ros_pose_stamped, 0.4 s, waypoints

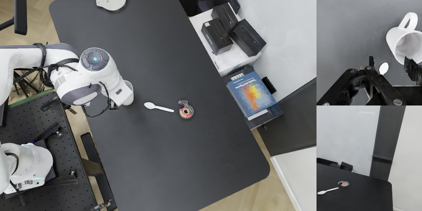R 421 68 214, 3 4 -100, 42 91 5, 50. Camera 419 -283 1103, 14 27 -95, 90 -43 1
pose: {position: {x: 0.4210, y: 0.0680, z: 0.2144}, orientation: {x: 0.217, y: 0.976, z: 0.021, w: 0.013}}
gripper: {position: 0.0503}

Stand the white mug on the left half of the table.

pose: {position: {x: 0.4381, y: 0.0945, z: 0.1911}, orientation: {x: 0.235, y: 0.972, z: 0.027, w: 0.006}}
gripper: {position: 0.0496}
